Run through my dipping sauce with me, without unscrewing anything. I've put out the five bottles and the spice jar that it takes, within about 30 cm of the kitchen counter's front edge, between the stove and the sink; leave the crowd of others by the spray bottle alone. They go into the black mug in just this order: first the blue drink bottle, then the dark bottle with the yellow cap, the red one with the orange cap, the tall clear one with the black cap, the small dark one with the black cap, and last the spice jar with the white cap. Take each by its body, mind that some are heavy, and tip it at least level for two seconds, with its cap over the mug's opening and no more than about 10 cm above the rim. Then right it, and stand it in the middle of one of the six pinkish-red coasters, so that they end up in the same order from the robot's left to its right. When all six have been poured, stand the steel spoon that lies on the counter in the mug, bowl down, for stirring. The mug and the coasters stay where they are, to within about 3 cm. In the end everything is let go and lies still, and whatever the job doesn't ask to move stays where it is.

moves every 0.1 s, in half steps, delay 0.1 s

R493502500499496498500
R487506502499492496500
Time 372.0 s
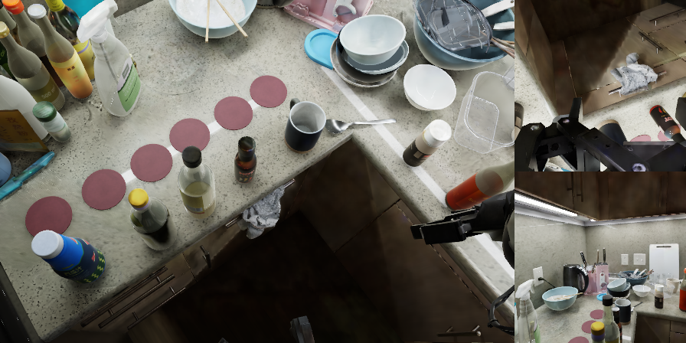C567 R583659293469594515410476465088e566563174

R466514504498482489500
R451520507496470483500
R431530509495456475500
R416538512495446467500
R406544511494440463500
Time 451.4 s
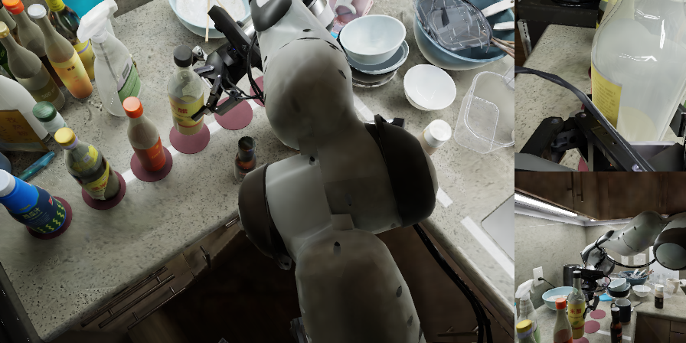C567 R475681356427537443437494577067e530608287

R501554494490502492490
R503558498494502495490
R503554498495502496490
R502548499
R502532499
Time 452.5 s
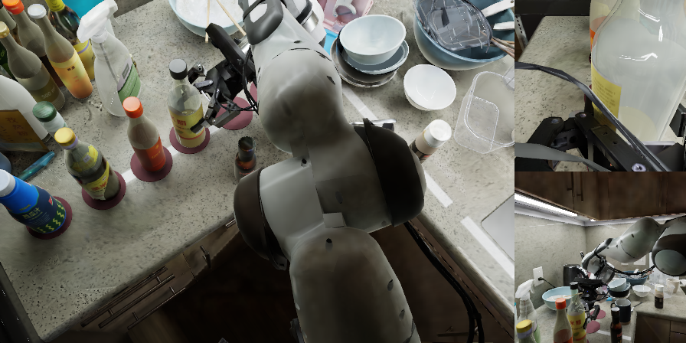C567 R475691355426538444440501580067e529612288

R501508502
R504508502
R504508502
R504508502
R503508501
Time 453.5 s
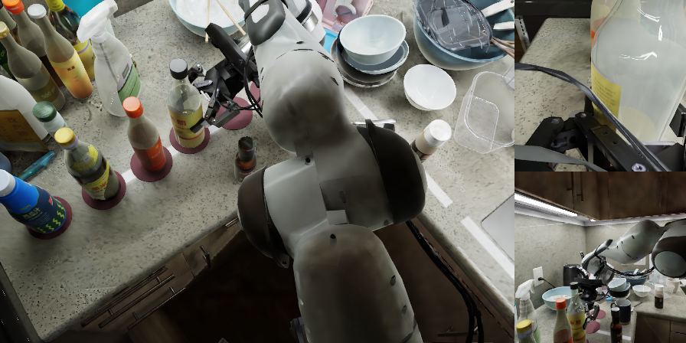C567 R474691355427537443439501579067e530613289

R504508502500502500521
R504506502500502500521
R509500506500504500521
R514488510500504500515
R529464521500512500506
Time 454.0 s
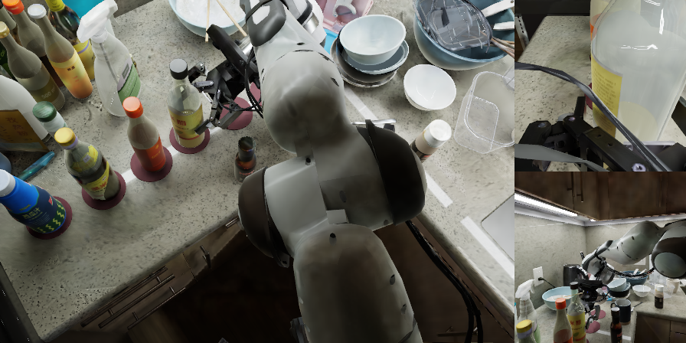C567 R475693355426537443439501580085e531613289

R543444531500518500500
R558434535500528500500
R568428536499534503500
R573434522499538503500
R575442507498538501500
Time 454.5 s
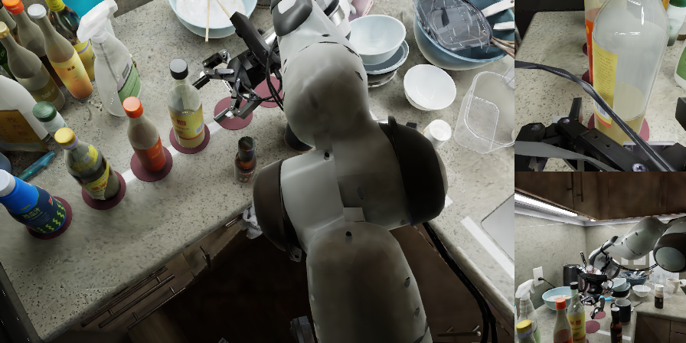C567 R486689363422540452448501585088e535609289

R592450483499540496500
R609454464502542492500
R616456443504546488500
R618456422507546485500
R593460398507544488489
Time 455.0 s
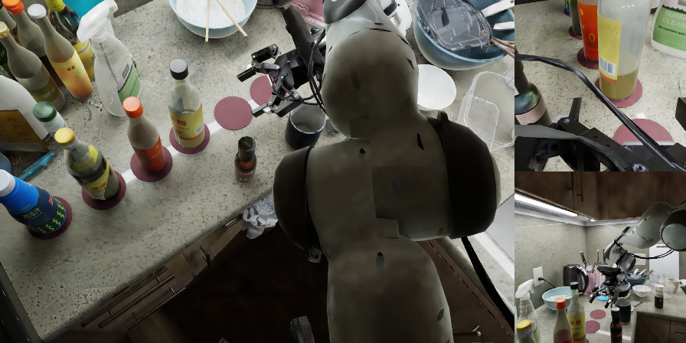C567 R509685365417547472470504595088e539595284

R569462380509542492489
R536470364507542495491
R513478353506544498500
R489490345507548503500
R472496345507552507500
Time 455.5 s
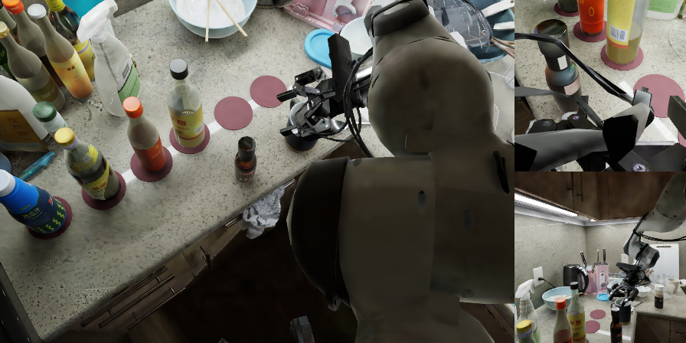C567 R525684353418557496497501600077e541575268

R458512357507554510500
R452526366506554513500
R452544390503550512500
R455558412500548510500
R458562439499540506500
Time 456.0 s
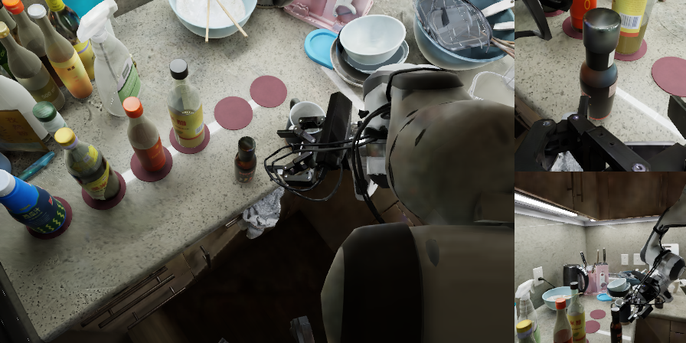C567 R522690338420556522526498597077e543562252

R462562458498534504500
R470548470498524501500
R479540476498516501500
R486526476500510500500
R491514477500506500500
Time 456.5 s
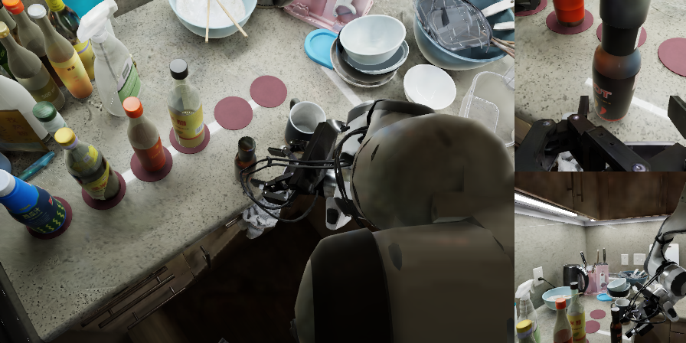C567 R516701334425555537545500589077e539563253

R493506476
R493502478
R493500478
R493500478
R493500476
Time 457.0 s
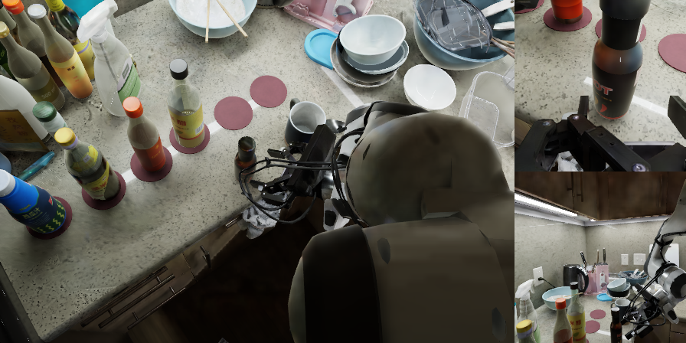C567 R516702334426555538546500589077e539564254

R494498480
R495494486
R498490494
R502488499
R501488502
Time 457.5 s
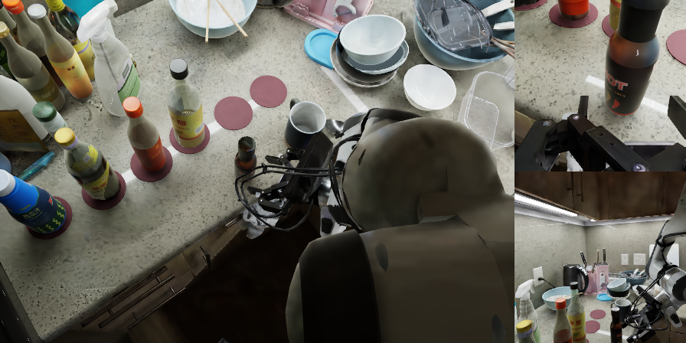C567 R515703331426555538546500589077e538564253

R501492502
R503496501
hold
R503504501
R503504501
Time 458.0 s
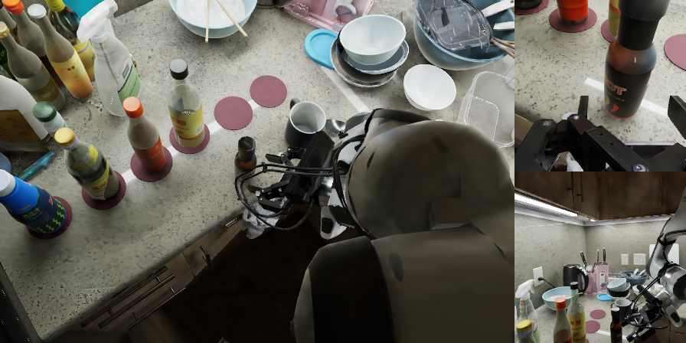C567 R515702331426554539547500588077e539563252

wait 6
R490508507500502500500
R481512511
R465516519500504500500
R450518527500506500500
R445518530499506498500
R448518531498506497500
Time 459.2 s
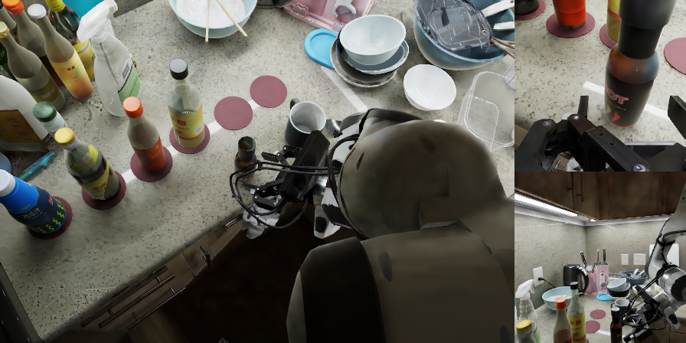C567 R511702333426553541549500587077e538563252

R460516527498506497500
R471512525498506497500
R480512521496506498460
R485510517497504499460
R489510515497504499460
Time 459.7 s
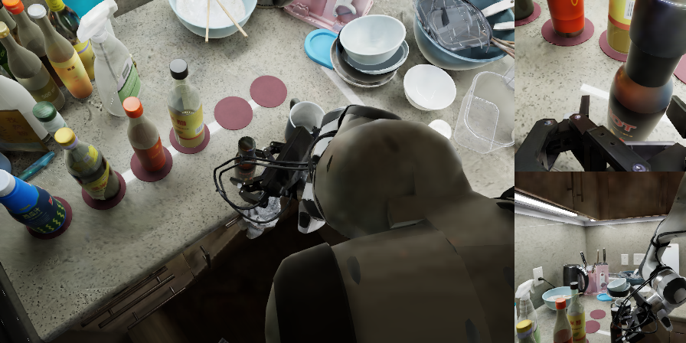C567 R506703336427554542550499587070e535564253

R489510512497504499460
R490510510497504499460
R490510510497504499460
R493498507497504499460
R496486505496504498460
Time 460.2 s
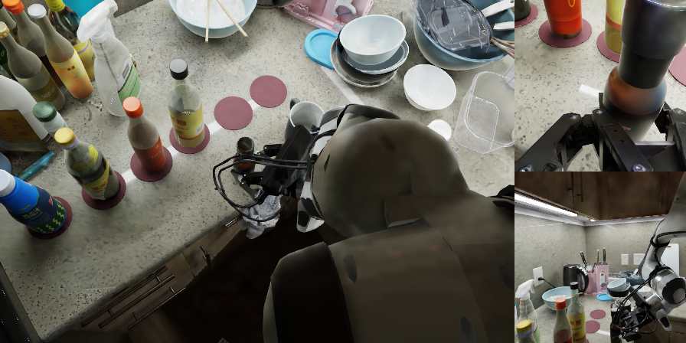C567 R506703337428554543551499586044e535564253

R501464504497506499460
R504444502497508499490
R504428502498508501490
R501414502501508504490
R499420496499504506490
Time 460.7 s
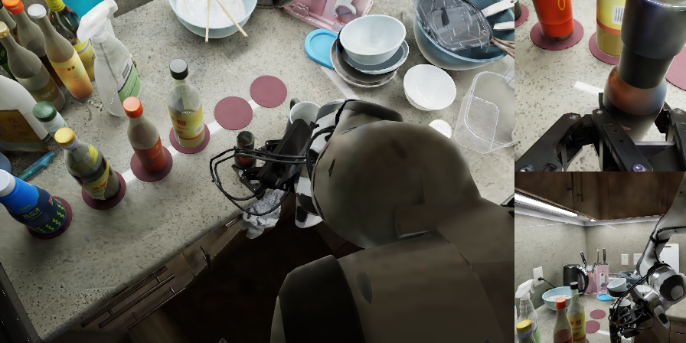C567 R507700339431556545554499584044e536563251

R499432488499502506490
R499450484
R499462484
R498472482
R497476485
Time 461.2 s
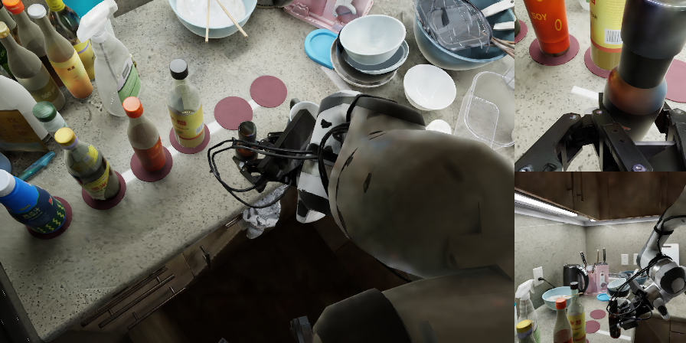C567 R507693340432556547556499583044e540559246

R498476487
R497476488
R498476489
R500480493
R502488496
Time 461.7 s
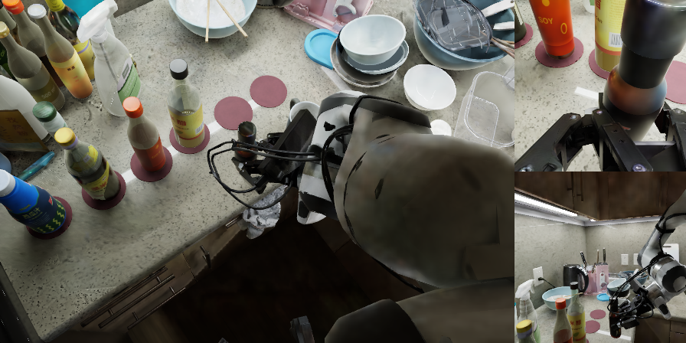C567 R506691338431555546555500583044e542558244

R502496499
hold
R498506501
R498506501
R499506503
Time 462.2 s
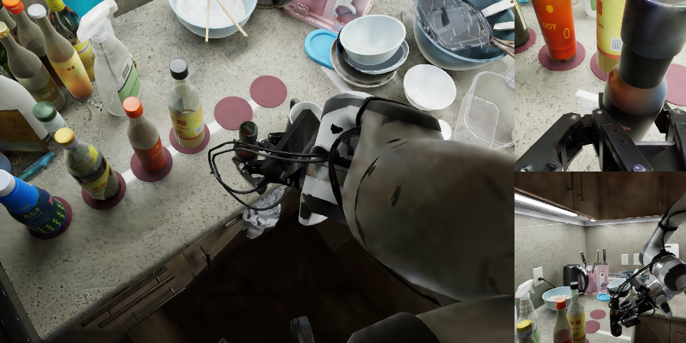C567 R506690337430555546556500583044e543557242

R501506504
R502506503
R502506503
R501506504
R501506504
R501504504
R501502504
R499500506
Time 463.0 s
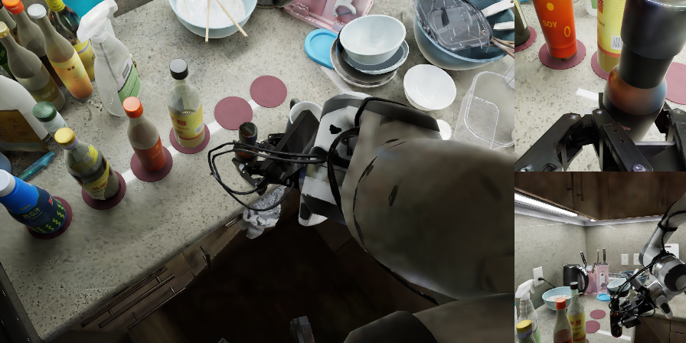C567 R507690337430555546555500583044e543558242

R499500506
R499500506
hold
hold
hold
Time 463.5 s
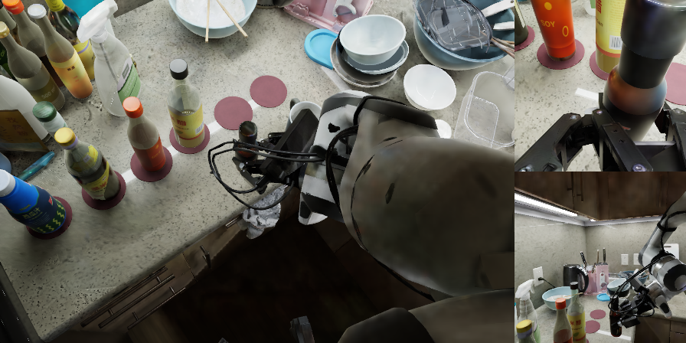C567 R507690338431555546555500583044e543558243

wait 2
R499496498498502504490
R499492498496504508490
R501482497489508515490
R502472499484512523490
R505458497475516534490
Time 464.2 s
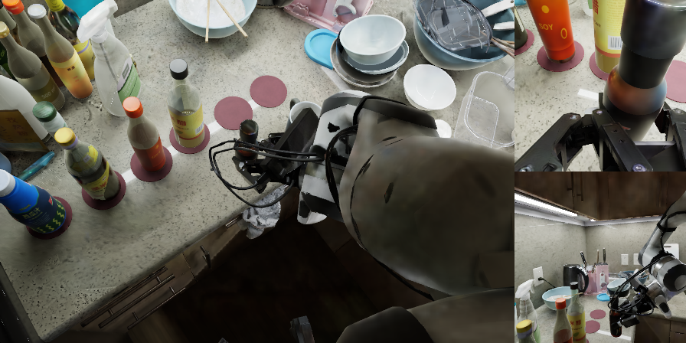C567 R506690338430555546558505581044e543558243

R509444496471520542490
R512434497465522548490
R514426495463524552490
R513426494460524554490
R513428491459522557490
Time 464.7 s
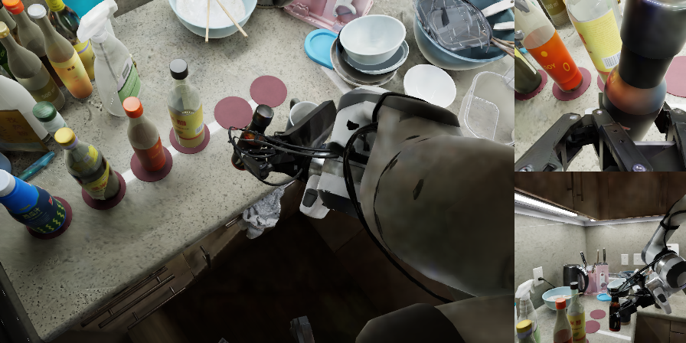C567 R507684340425547546564537568044e545557242

R513432491459520557490
R514436493459520557490
R515442494459520557490
R515446497457518558490
R517452500457516558490
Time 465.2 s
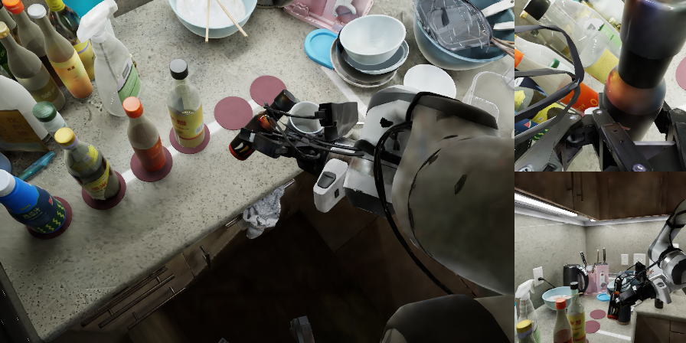C567 R509674342418533547553573543044e549557242

R519458506457516558490
R522468514459514557490
R524472520459514557490
R526478531460514559490
R526480538460514559490
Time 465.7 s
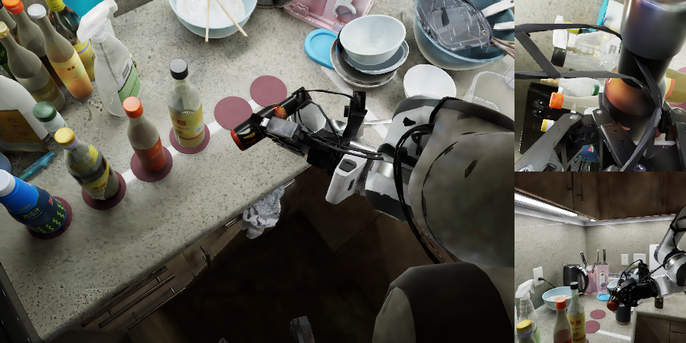C567 R512667343414516548526595515044e549558246

R526486538462512555490
R524490539466510553490
R521492534473508545490
R519494531478506539490
R514494524486504529490
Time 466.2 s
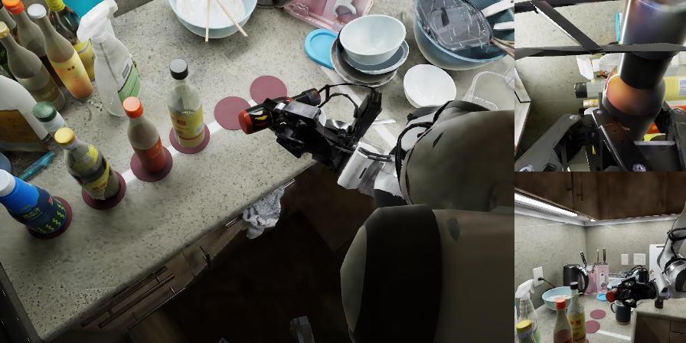C567 R516665348414501552495599491044e547563255

R512494518490504521490
R510490515497504514490
R508488512500504510490
R506486508503504508490
R507486507505504507490
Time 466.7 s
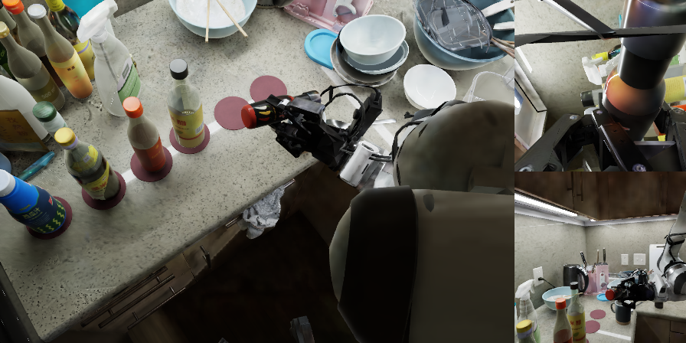C567 R517666350415497553487598484044e546566259

R506488505505504507490
R508490504503502505490
R506496501
R503498501
hold
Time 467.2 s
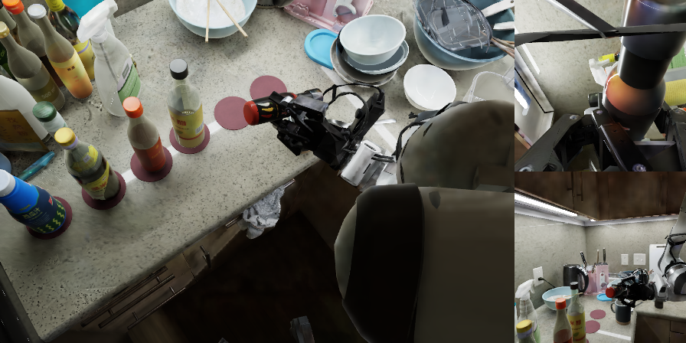C567 R518664351416494554483597485044e547566259

hold
hold
hold
hold
hold
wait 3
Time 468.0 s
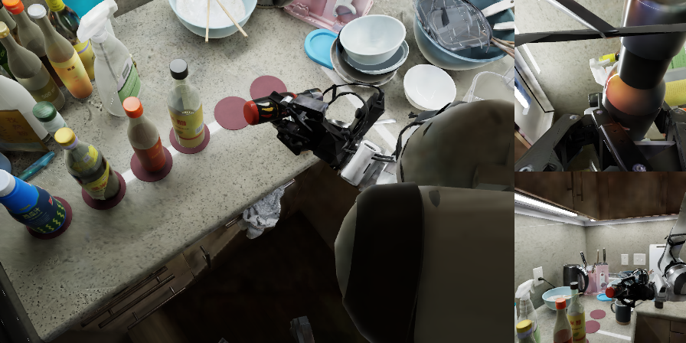C567 R518664351416494554483597485044e547566260

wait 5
R497502502502500496490
R495502503504500492490
R488504508510500483490
R480506514514500474490
R471508522522498461490
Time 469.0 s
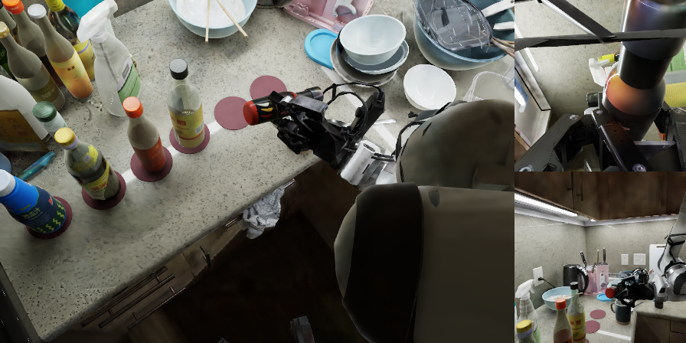C567 R517665352416495554487599489044e547566259

R465506526528498452490
R463502530532498444490
R464500532534498440490
R467502533536498439490
R469504533536498439490
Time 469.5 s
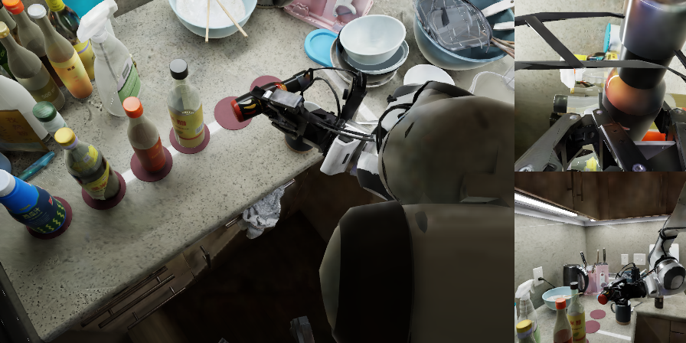C567 R511669358416511553518598508044e544564256

R474512532536498439490
R477518533536498439490
R478524535536498439490
R479528536538498438490
R482532537536498436490
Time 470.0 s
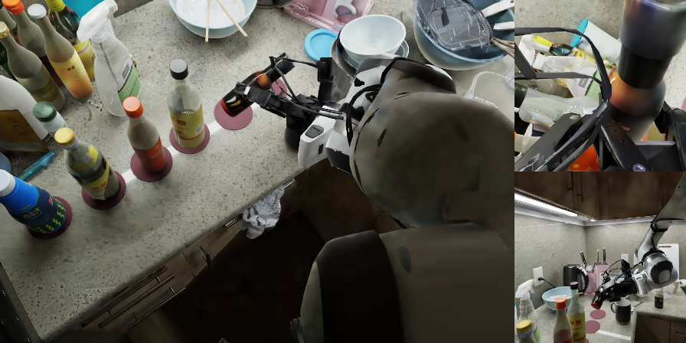C567 R505673364422529555552580531044e540563253

R485538539535498437490
R488546540535498437490
R491554540534498436490
R494560541533498434490
R494564541531498435490
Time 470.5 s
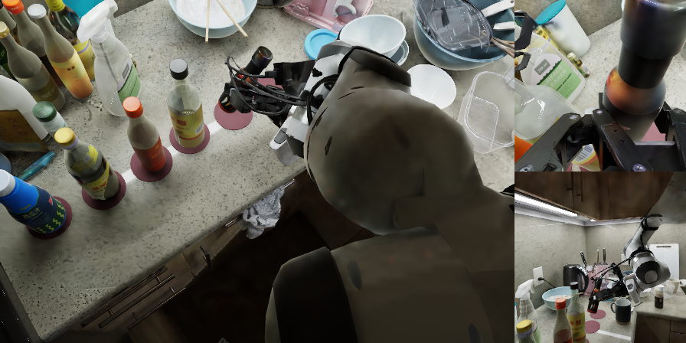C567 R502680370434543562575545548044e534565253

R494560538527498440490
R495558535523500445490
R499552530520500455490
R503546525516502463490
R508544519510504472490
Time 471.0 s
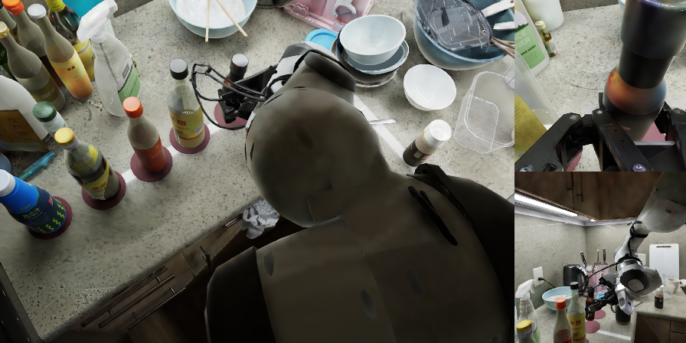C567 R499690375448550569583511555044e524570257

R513542515505508479490
R515544514503512486490
R515546511500514490490
R513540508500514493490
R512534507500512493490
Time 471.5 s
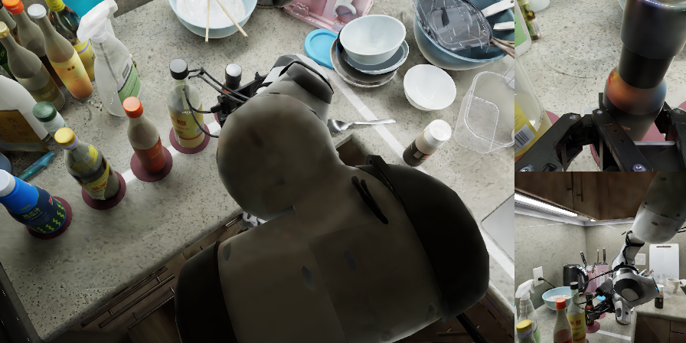C567 R499699377455551573585502552044e519576260

R509520506498508494490
R508508504499506496490
R509504503499504496490
R508504502498504494490
R508504502498504494490
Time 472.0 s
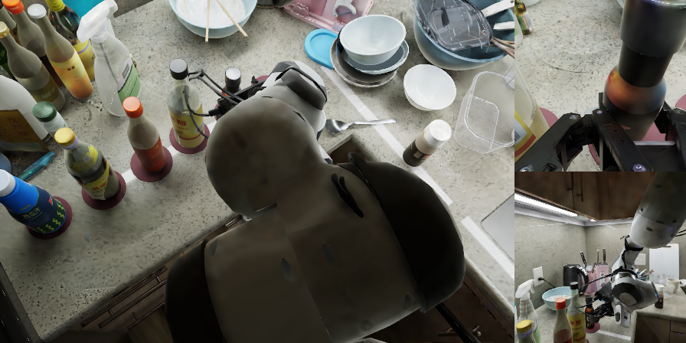C567 R499702377457551574587501550044e517578261

R508504502498504494490
R508504502499504496490
R508504502
R508504502
R508504502
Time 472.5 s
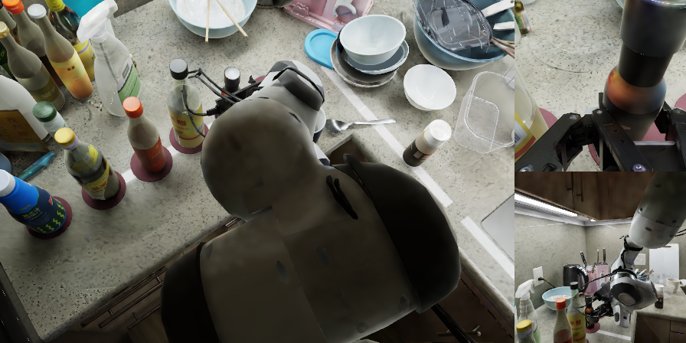C567 R499702377458552575587500549044e516578261

R508504502
R508504502
R507504500
R506504498
R504504499
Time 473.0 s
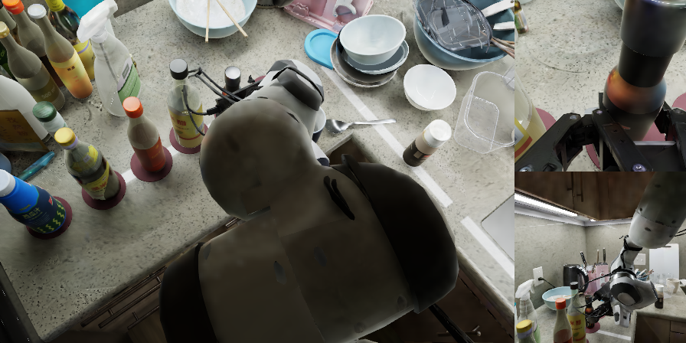C567 R500702378459552575588500548044e516578261

R503504498
R503502498
R503502498
R503502498
R503502498
R503502498
R503502498
R503502498
R505502497499500498524
R505502497497500499524
R508494490497502499524
R501484484498500501518
R498460465499500503510
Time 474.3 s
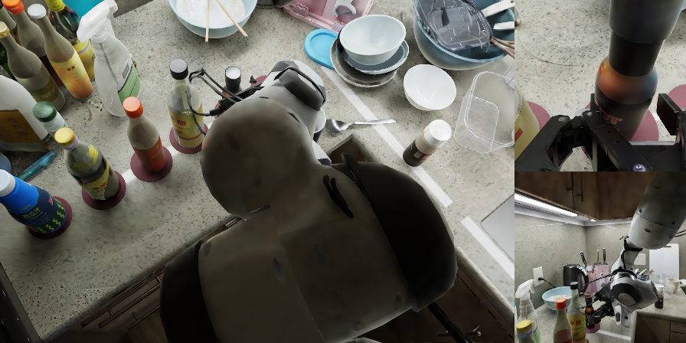C567 R503704377461554575588498547063e516578260

R498438448499502503500
R503416430
R505400419503500508500
R502398407502498511500
R496402399501498512500
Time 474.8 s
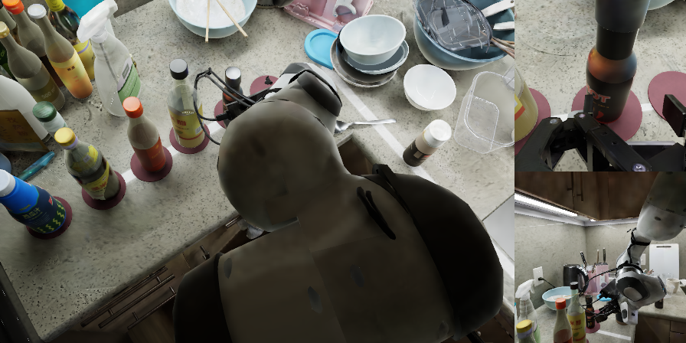C567 R508699370465557575590497544069e520572256

R493420386499496513500
R487434378497494514500
R502458372497494517500
R517474369497496517500
R540490381497498517511
